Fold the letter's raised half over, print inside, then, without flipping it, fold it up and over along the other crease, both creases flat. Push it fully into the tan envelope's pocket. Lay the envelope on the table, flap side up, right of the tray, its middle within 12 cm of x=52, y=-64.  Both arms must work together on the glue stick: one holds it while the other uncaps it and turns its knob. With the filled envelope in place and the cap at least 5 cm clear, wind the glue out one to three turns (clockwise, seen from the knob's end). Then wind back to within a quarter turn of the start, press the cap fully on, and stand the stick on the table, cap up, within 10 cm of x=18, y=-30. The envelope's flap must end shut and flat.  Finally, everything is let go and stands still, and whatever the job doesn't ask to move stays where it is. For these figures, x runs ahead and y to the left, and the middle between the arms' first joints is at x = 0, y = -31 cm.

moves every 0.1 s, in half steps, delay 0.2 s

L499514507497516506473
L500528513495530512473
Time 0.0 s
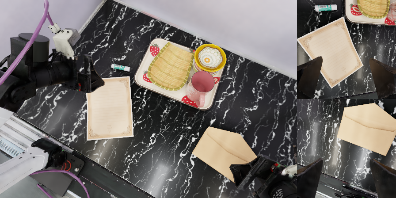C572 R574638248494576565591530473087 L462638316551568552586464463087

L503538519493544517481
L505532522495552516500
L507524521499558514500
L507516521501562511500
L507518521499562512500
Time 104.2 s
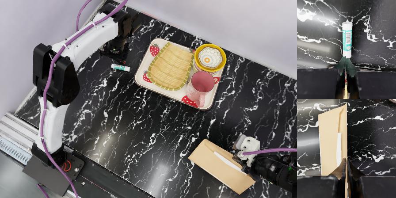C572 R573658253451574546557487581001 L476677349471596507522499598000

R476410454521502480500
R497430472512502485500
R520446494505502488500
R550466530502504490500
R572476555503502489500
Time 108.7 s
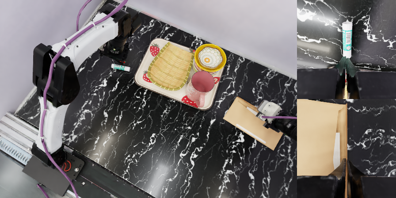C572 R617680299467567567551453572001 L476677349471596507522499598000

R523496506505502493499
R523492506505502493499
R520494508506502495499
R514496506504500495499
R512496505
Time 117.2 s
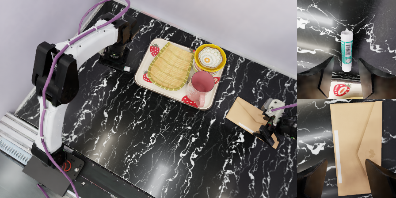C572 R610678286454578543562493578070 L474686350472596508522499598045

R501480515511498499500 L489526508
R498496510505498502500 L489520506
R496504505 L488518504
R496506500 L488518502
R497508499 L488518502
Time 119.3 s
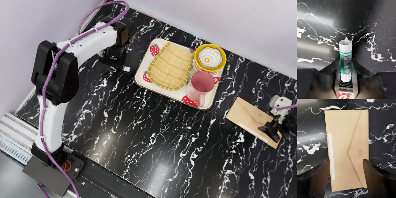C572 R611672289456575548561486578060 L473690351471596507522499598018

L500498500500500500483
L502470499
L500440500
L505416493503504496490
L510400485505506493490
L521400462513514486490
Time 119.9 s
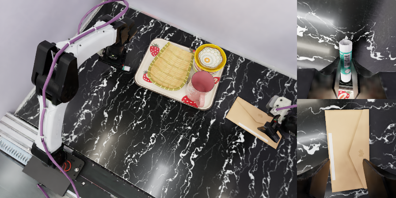C572 R611672289455575548561486578060 L473686352472596508522499598019

L537390449522522477490
L537406454522520477490
L556412457525524471490
L565426461527526465490
L556448464520522469490
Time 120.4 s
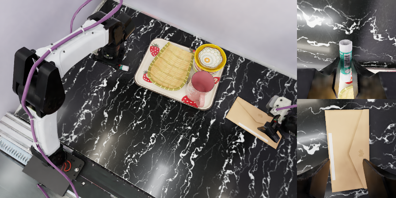C572 R611672289455575548561486578060 L475672343479596518531489594019

R471490493505504504500 L558442465522524468490
R445480486510510511500 L563434474524522465490
R423464482516514514500 L563436465526524464490
R418424498529518512500 L566434458526526464490
R418402516536518508500 L567430460528526463490
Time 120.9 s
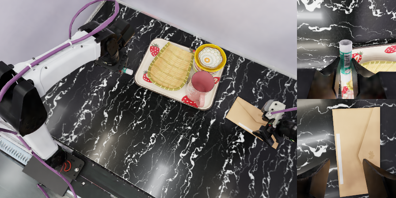C572 R603677281452574547565494576060 L480666335493595529540476588019

R417404519537518510500 L568432462528526463490
R418418516534520514500 L566436463528526463490
R417430510532520517500 L565436461526528464490
R417430510532520517500 L567436460527528461490
R418424512533520516500 L567436460527528461490
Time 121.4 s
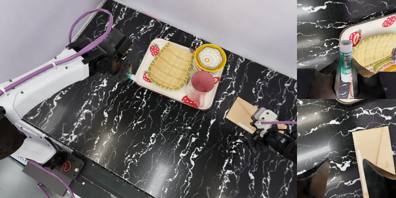C572 R588668279453564560572489568060 L486660328508591540547461579019

R419420513533520516500 L569438459527528461490
R420420511533520516500 L569436459527528461490
R420422511532522517500 L569436459527528461490
R421424508532522517500 L568436457529528460490
R425426508532524517500 L568436457529528460490
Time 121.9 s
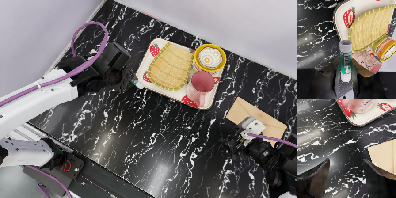C572 R568660275454550573580489558060 L494654319528583549551445566019

R458438515526522511500 L557444470523522466490
R461438516526524511500 L558442472523524466490
R457436513526526511500 L558442469523524463490
R438438503525528514500 L561442457525528462490
R456438507523524510500 L553442463521524466490
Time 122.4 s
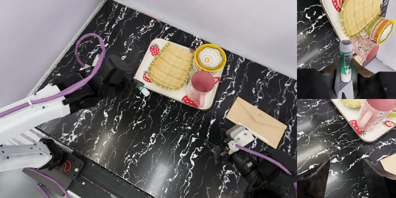C572 R554655272455539580585492552060 L500652313541574553551433554019

R463430511527528513500 L557436466523524463490
R463434511526532516500 L557436463525524462490
R442440501527532517500 L561440452527528461490
R459440504525526514500 L552440461523524466490
R468430508529530516500 L552434466523524463490
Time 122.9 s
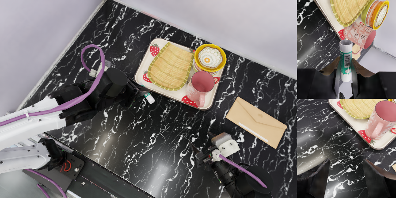C572 R541650269457531585588494547060 L505650307553566554549425544019

R469430510528536519500 L553432463524524460490
R449430502529536521500 L557436450526528459490
R462434502527530517500 L550436458522524464490
R473428512529536521500 L554428453526528459490
R474428518528540524500 L560422446529532453490
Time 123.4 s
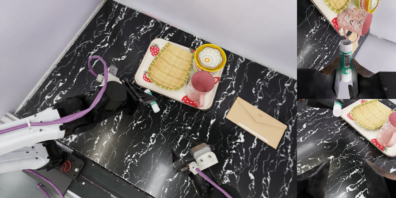C572 R526645266460522589591495542060 L510649300565555553545417532019

R478436518526534523500 L553430447527530457490
R486446537522526520500 L542430460522522464490
R510448562520526517500 L530426480515514469490
R515446558519524515500 L524434485513512473490
R507436555521518514500 L519442485510510477490
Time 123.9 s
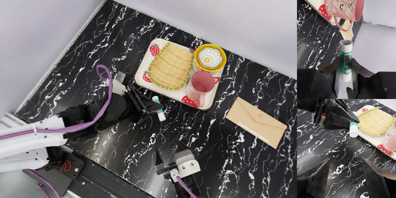C572 R520645268468517593594497533060 L516647295575543550539410520019

R502416555527514517500 L518444484508510477490
R499414559527512517500 L515452485508510480490
R496422556524512516500 L511462490505508484490
R499426541524510515500 L508476494503504489490
R497424538524508515500 L505492497
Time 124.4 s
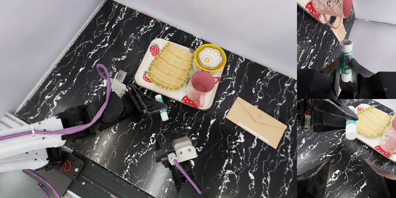C572 R520646276472518594596497529060 L518640294580534549531406515019

R500424538524508515500
R498426539523508513500
R496430540521508514500 L498506501
R495430539521508514500 L498506501
R495430539521506514500 L498506501
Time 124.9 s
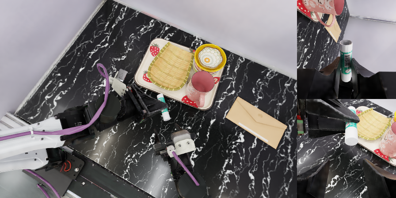C572 R519646279473517595596497528060 L518639294581532549529405514019

R497430533523506513500 L498506501
R499430528521506514500 L498506501
R499430523523506513500 L498506501
R498430522521506514500 L500504500
R498432522520506512500 L500504500
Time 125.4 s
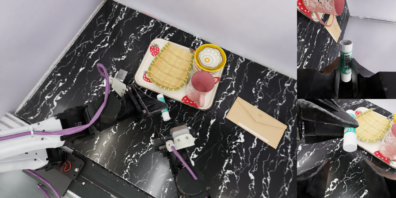C572 R519646281473516595596498527060 L518639294581532549529405514019

R500432521520506512500
R500438518519506510500 L500504500
R501458511514504509500
R505480504507504505500
R506494503
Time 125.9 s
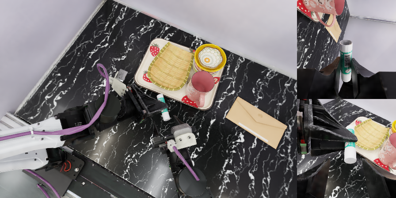C572 R518638284473507596596500527060 L518639294581532549529405514019

R505500502
R504502500
R504504498
R502506499
R502506499
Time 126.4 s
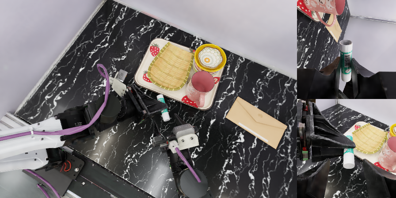C572 R518637284474505597597501526060 L518639294581533549530406514019

R502506499
R499506498
R499506498
R499504498
R499506498
R499504498
R499504498497500499460
R499504498497500499460 L500500500
R499504498497500499460
R500502500499500498477
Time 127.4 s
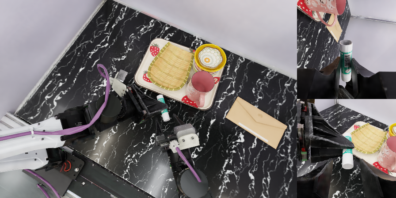C572 R519637284475506597597501525022 L518640294581533549530406515019

R499500498500500500482
R499500498500500500482
R499500498500500500482
hold
R500500496 L496500514503494501490
R501500493 L491502525503488501490
R502500490 L484502538504480503490
R502498487 L478504552506474503490
R502498487 L472504562507468505490
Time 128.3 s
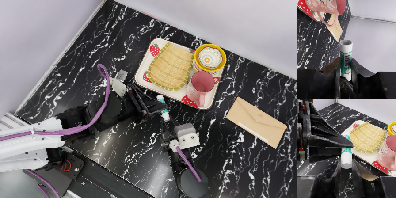C572 R519637284476506597597501524018 L518640293581533549530406515019

R501498486 L466504572510462506490
R503498485 L458506583511456508490
R502500483 L453506595513450507490
R503500480 L448506602514446509490
R504500478 L441508610515442510490
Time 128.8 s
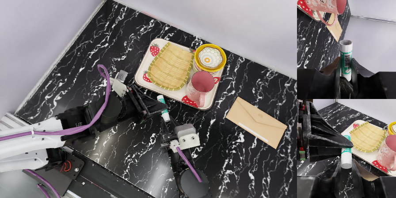C572 R519637284476506597597501524018 L518640293581533549530406515019

R505502475 L441510610513442511490
R506502472 L440512609513442511490
R505504470 L440512609513442511490
R502504474 L455512573509460509490
R502516478 L489510517501492506490
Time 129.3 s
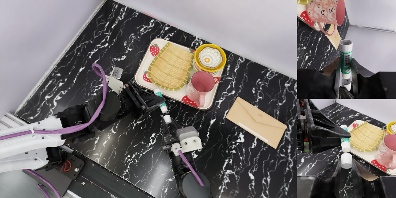C572 R520635281476505597597501524018 L514639304571532563528405516019

R503526480494500497490 L505510493497510504490
R504524482 L510508484496514502490
R503520485 L514506475496520500490
R503518485 L515502472496522500490
R501520486 L515502469495524498490
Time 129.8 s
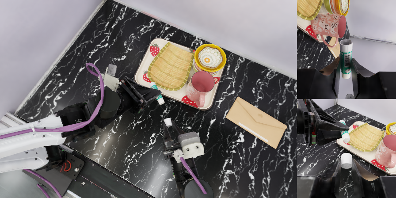C572 R520634279476505597597501524018 L514640304569532564529406516019

R501520486 L515500472497524499490
R501520488 L514500475497522499490
R502520487 L512500476497520499490
R501520488 L511498478497518499490
R502520487 L511496478499518498490
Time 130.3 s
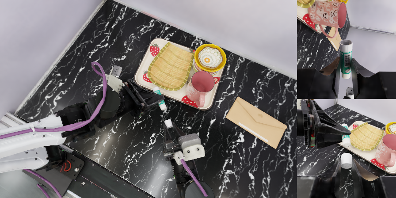C572 R520634279476505597597501524018 L516640300576533556529406516019

R501518488 L510496484500516500490
R502520490 L505496488502512499490
R502518490 L503496494502510499490
R500520491 L503494496502506499490
R501516493 L501494497502506499490
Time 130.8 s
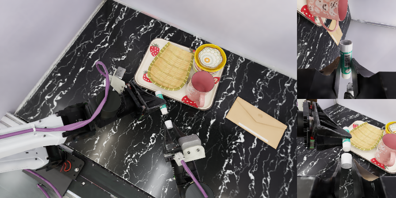C572 R521635278476505597597501524018 L517641297579534551530406516019

R501506497 L502494499504506498490
L502494499
R500496500 L502494499
R500496500 L502494499
R500496500 L503494501
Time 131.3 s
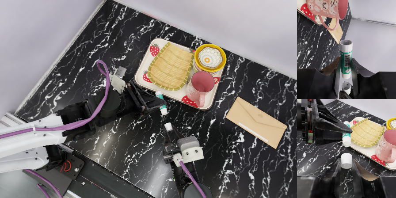C572 R521637277476507597597500524018 L517641297581534549531406515019

R500496500 L501494502
R498496501 L501496502
hold
R500496500
hold
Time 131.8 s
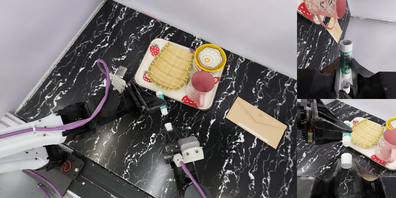C572 R521637277476507597597500524018 L518640297581533548530406514019

hold
hold
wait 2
R518514491485502501490
R535530481470506500490
R552546475454510499490
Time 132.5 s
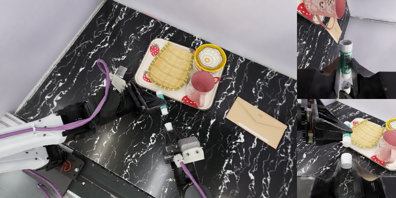C572 R521636277476507597597501524018 L518640297581532548529405514019

R559556471445512499490
R557562470438510499490 L504502498511500512490
R552564466436508500490 L506502495525502521490
R551564460435508500490 L510502493535502529490
R551564455435508500490 L514496493543502534490
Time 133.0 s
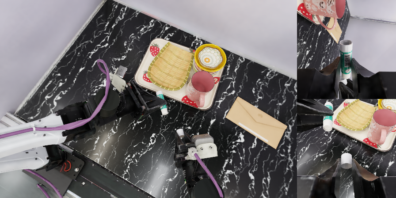C572 R532643272485531594599505514018 L517640297580533549532406511019

R550562453436506502490 L515490494546502537490
R552562452434506503490 L513490500547502538490
R551566451432508504490 L509494500548500540490
R549566447432508504490 L507496501548500540490
R546562446434506503490 L506498499548500540490
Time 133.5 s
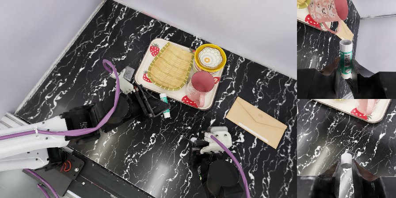C572 R546654266494563578600508501018 L521640295576535555550415485019

R547558444435506505490 L505496502550500539490
R548554445437506504490 L505494502550500539490
R552550443437506504490 L505490502550500539490
R549548443437504504490 L507488501550500539490
R551546442437504504490 L507486501550498539490
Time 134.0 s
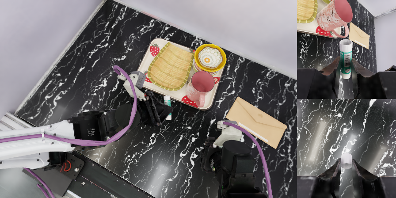C572 R555663260499584555599508490018 L523642294571534561564432464019

R550544440437504504490 L504486500550498539490
R549542438437504506490 L504486500550498539490
R549540438437506506490 L503484501552498538490
R549538438437506506490 L505480502551500537490
R537536446448504505490 L509476500552500534490
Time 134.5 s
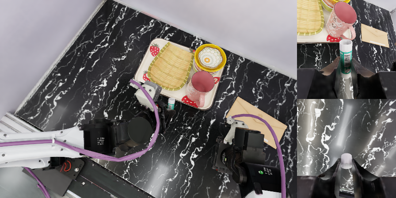C572 R566673253501597524598504480018 L524643292566532568575460447019

R527534452459500504490 L512470501551500532490
R514532461471498501490 L513466500552500529490
R507532471479496502490 L514466497550500530490
R503536476483496502490 L512466498548500527490
R503538476486496503490 L512464498543498522490
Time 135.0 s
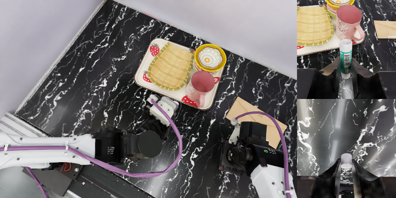C572 R572680249501600506597501475018 L526644291562527574577495437019

R501538472486498503490 L511464499537498519490
R502526474486498503490 L508466498526498511490
R501524477486498503490 L508468498523498508490
R501524477486498503490 L509468495522498507490
R502528474486498503490 L510472493523498508490
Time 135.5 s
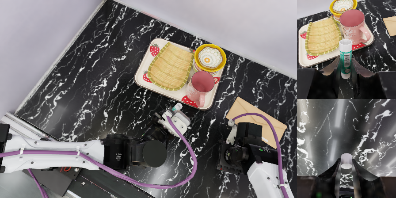C572 R572684249501600506597501476018 L527643291561520577575518436019

R500530470486498503490 L511476490522500511490
R501526472486498503490 L509476491519498510490
R501518472486498503490 L508476494514498506490
R502514474486498503490 L506476495510498502490
R501510472486498503490 L506476495505498497490
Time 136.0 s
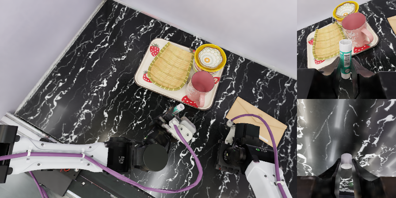C572 R572688249501600506597501476018 L528642291560517578572530438019

R500510470484498504490 L505478493
R499510469484498504490 L505480493
R499510469484498504490 L505482493
R499504476488498502490 L504486495
R498500483492500502490 L502494499
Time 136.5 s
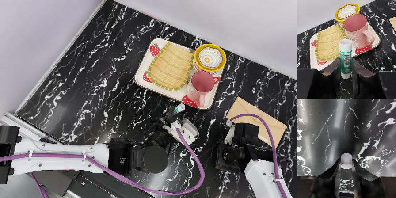C572 R572689249500600504597501477018 L529640290560514579573531439019

R499498489
R500498496
hold
hold
hold
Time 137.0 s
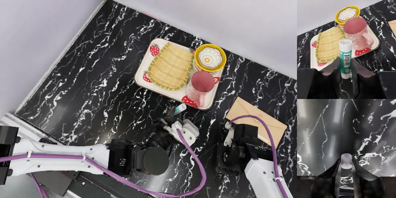C572 R572689246499600500597501477019 L529639290559514579574531440019

hold
R499500503502500499538
R499500503502500499538
R499500503502500499533
hold
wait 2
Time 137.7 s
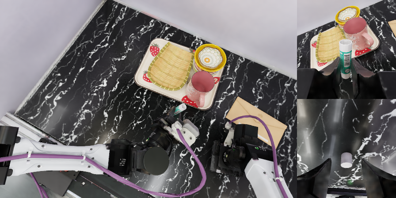C572 R572689246499600500597501477055 L529639290559514579574531440019

hold
R501470502 L504502498513502511490
R501440502 L506502495525502521490
R503418505505496502500 L510500493535504529490
R507402514512492501500 L511494492543504530490
R512406519521480505500 L509486495544504529490
R512420514524470508500 L505484497547502529490
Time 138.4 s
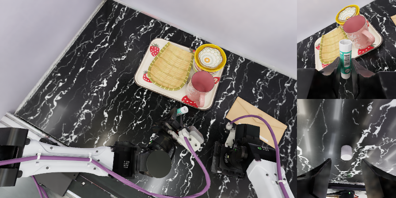C572 R572682246500600500598501478055 L531641289560512579566547442019

R511434512529462512500 L503486496547502529490
R509438518533456515500 L500488496548502531490
R507438526537452514500 L500492496548502531490
R503440528538448516500 L497492495549502533490
R499440532540446515500 L497494495547502534490
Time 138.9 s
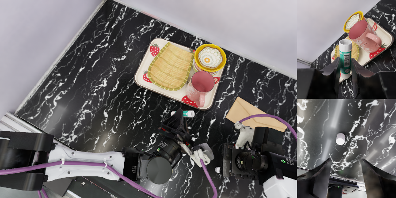C572 R576672246496599513600505494055 L534639287562502578553572456019

R496438536542446516500 L499494494547502534490
R492434540544446515500 L495492496534502523490
R489430544547446516500 L494494497523502513490
R484428547547444516500 L492494497512502505490
R481426546547444516500 L492498497505502502490
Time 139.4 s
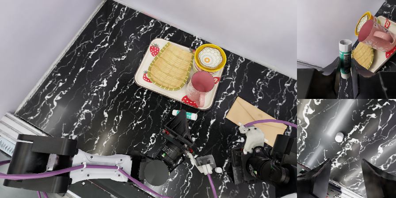C572 R578665248483595528597511522055 L536639287563495578538589475019

R475426547547446516500 L492504497
R471426547547446516500 L492506497
R464424548548446518500 L494506497
R461424550550446517500 L496502497
R455424551548446518500 L501496497
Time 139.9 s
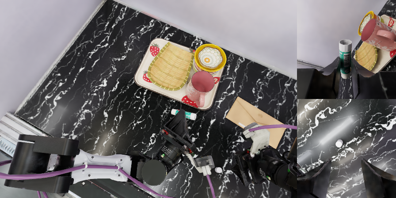C572 R577657253468586539586510549055 L534639287563494578537590477019

R450428551546448519500 L501496497
R447428553545448521500 L502496499
R445432554545448521500 L502496499
R439432555543448522500
R434432555543448522500
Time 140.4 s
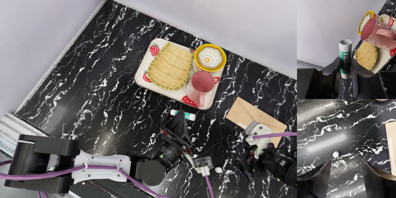C572 R573648260452575546570501572055 L534639287563494577537590477019

R426428557546448523500
R423428556544448524500
R421426555544448524500
R421424555544448524500
R419428552543450525500
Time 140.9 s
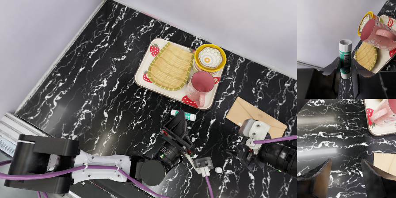C572 R565640268435562544547489587055 L535639286563493577537590477019

R417432548540454524500
R416450542533464523500
R416466538525474521500
R425480533518484518500
R434488533514490518500
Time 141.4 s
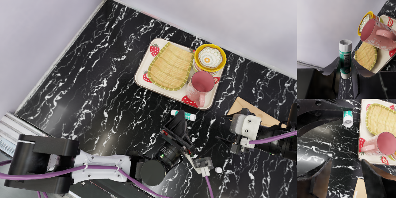C572 R552634277422551535525474593055 L535639286563493577537590477019

R453490522508496516500
R458484520508498516500
R459480517508498516500
R456480514507498514500
R456476512507496514500
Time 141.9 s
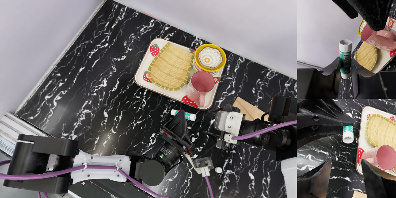C572 R547638281420550535524473593055 L535639286563493577537590477019

R460470510509498513500
R464470510509498513500
R463474508508498511500
R463474508508496511500
R467476506508496511500
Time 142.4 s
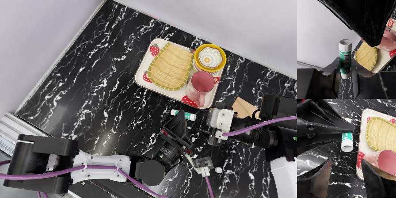C572 R543639282420548535525473593055 L535639286563493577538590477019

R474474502507496510500
R478472500507496510500
R479470500507496510500
R479470500507496510500
R478470498507496510500
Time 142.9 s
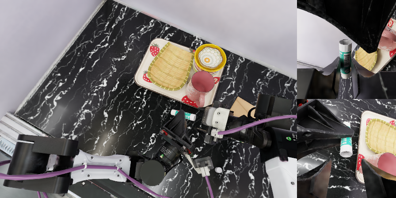C572 R542640283420548535525473593055 L535639286563493577537590477019

R480472497505496509500
R485478497505496509500
R492488497501496506500
R496496502
hold
